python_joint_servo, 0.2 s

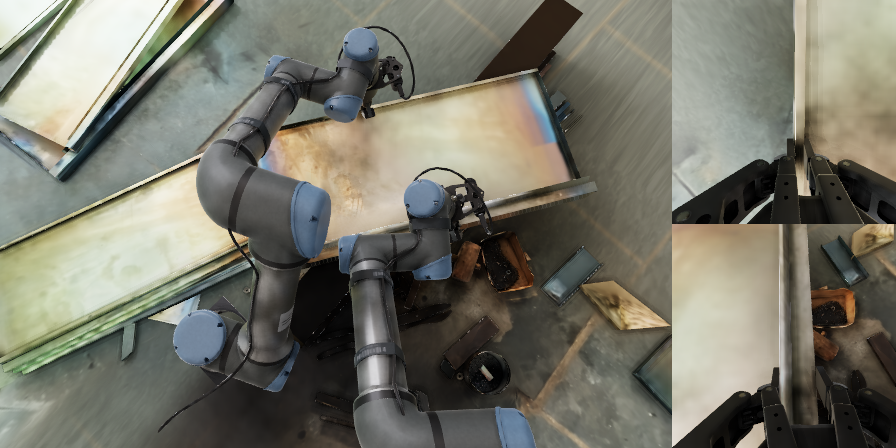R joints -43 -115 -97 -52 65 75, 614 40 314, 37 -21 -90, -51 -86 -1, 38. L joints -65 -125 -84 -57 86 55, 700 419 263, 9 -4 -100, -52 -86 -1, 10. Camera 165 15 1511, 19 18 -97, 70 -72 0
right.servo_j([-0.757, -1.999, -1.694, -0.899, 1.141, 1.314])
right.gripper.move(0.038)
left.servo_j([-1.128, -2.183, -1.462, -1.003, 1.499, 0.968])
left.gripper.move(0.010)

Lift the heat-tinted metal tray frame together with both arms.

right.servo_j([-0.756, -2.006, -1.693, -0.911, 1.142, 1.326])
right.gripper.move(0.000)
left.servo_j([-1.127, -2.184, -1.471, -0.995, 1.498, 0.969])
left.gripper.move(0.000)
